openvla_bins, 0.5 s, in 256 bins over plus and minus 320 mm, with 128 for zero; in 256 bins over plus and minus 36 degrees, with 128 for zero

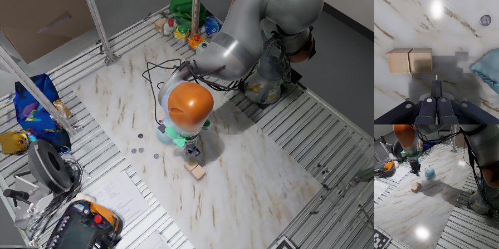R -1 108 1043, -1 45 89, -66 -67 33, 1. Camera 1121, 2 -45 -89

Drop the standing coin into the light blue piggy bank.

105 93 148 128 130 135 0
